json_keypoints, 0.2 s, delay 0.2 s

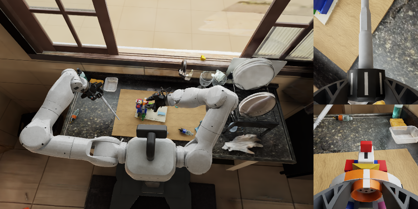R 389 60 153, 11 86 -50, 99 -13 0, 34. L 390 361 230, 25 -25 -94, -51 79 -34, 40. Camera -178 -25 1209, 47 2 -88, 6 -100 1
{"right": {"points": [375.4, -43.4, 213.1, 361.8, 63.2, 153.1, 415.8, 56.1, 153.0]}, "left": {"points": [360.4, 390.6, 342.2, 375.0, 384.6, 219.5, 405.6, 337.4, 240.0]}}

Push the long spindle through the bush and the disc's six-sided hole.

{"right": {"points": [375.2, -43.3, 213.3, 378.8, 61.0, 153.1, 398.7, 58.4, 153.1]}, "left": {"points": [354.1, 409.3, 326.4, 370.7, 371.8, 213.2, 382.8, 358.1, 221.3]}}
